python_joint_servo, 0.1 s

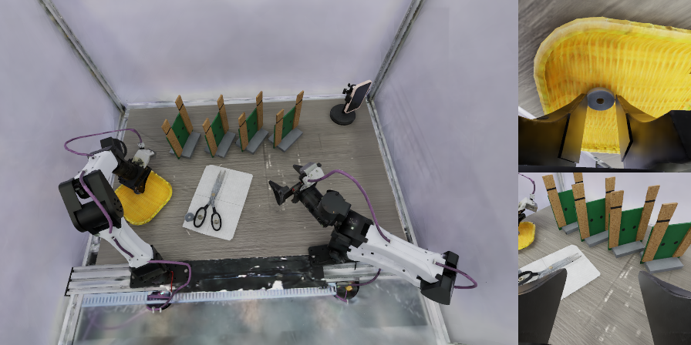R joints 53 25 21 4 23 0, 208 -137 242, 86 50 1, 50 -86 0, 87. L joints 17 108 72 -45 9 51, 333 406 22, 17 -12 -98, -57 -82 0, 33. Camera -154 -35 977, 46 -3 -89, -11 -99 -2
right.servo_j([0.921, 0.437, 0.373, 0.077, 0.403, -0.005])
right.gripper.move(0.087)
left.servo_j([0.291, 1.890, 1.254, -0.793, 0.157, 0.895])
left.gripper.move(0.033)

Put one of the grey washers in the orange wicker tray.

left.servo_j([0.290, 1.889, 1.257, -0.794, 0.164, 0.888])
left.gripper.move(0.000)
